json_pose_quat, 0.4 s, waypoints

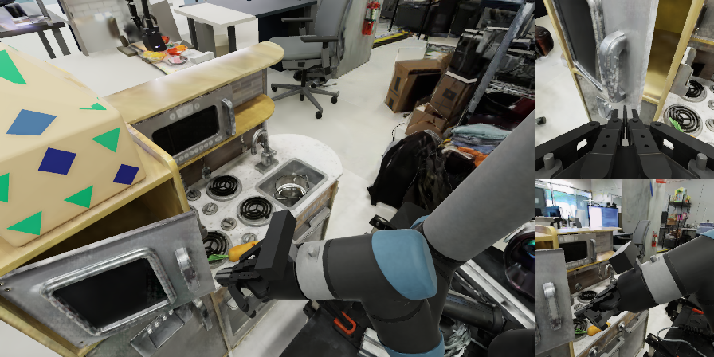R 444 284 298, 72 43 -55, 51 -86 0, 1. Camera 230 393 737, 53 -51 -68, -69 -72 0
{"arm": {"position": [0.444, 0.284, 0.298], "rotation": [0.125, -0.848, -0.236, -0.459], "gripper": 0.001}}

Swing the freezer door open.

{"arm": {"position": [0.494, 0.250, 0.300], "rotation": [0.216, -0.783, -0.407, -0.417], "gripper": 0.000}}
